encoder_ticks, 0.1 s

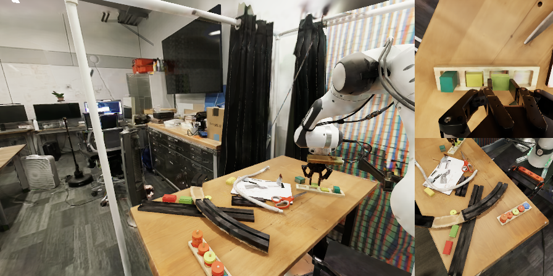R joints -46 33 -11 -109 9 142 5, 350 -529 48, 0 0 -100, 92 40 0, 31. Camera 134 463 518, 69 -68 -24, -71 -71 -3
1526,2422,1923,809,2149,3661,2101,31

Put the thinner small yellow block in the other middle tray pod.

1527,2435,1923,823,2149,3659,2102,0
